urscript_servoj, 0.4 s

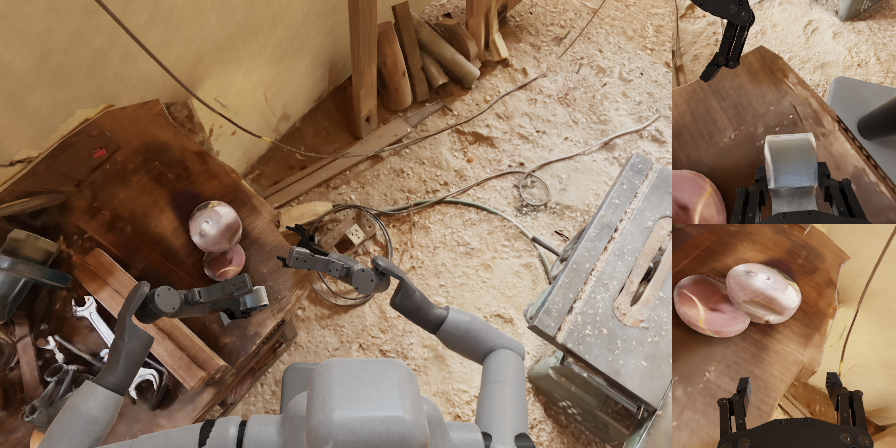R joints 41 19 -62 -99 12 32 14, 440 182 115, 44 81 -39, 86 -26 44, 71. L joints 67 76 -55 -123 -37 24 -55, 305 264 80, 24 -58 -78, -94 -34 -4, 47. Camera 69 53 1215, 36 1 -93, 4 -100 1
servoj([0.7090, 0.3281, -1.0899, -1.7293, 0.2176, 0.5585, 0.2509]) # right
rq_move(3) # right
servoj([1.1663, 1.3186, -0.9552, -2.1395, -0.6470, 0.4190, -0.9657]) # left
rq_move(89) # left

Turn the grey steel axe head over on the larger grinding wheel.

rq_move(1) # right
servoj([1.0860, 1.0738, -1.0326, -2.2153, -0.7003, 0.4303, -0.8199]) # left
rq_move(245) # left
